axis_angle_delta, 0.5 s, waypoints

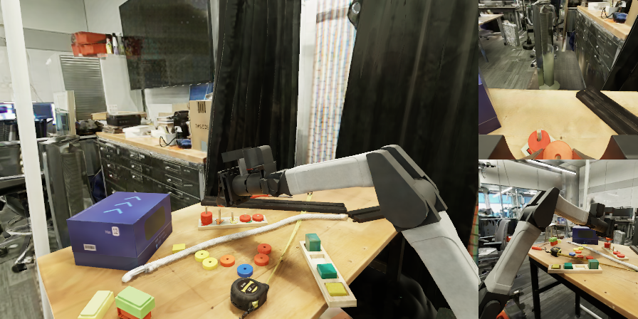R 646 16 89, 96 2 -28, 3 -100 0, 32. Camera 67 476 393, 72 -66 -23, -68 -73 -2

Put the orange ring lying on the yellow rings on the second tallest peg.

position: 1.0 0.2 -2.6; rotation: 0.82 0.53 -0.21 3.3; gripper: 2.0
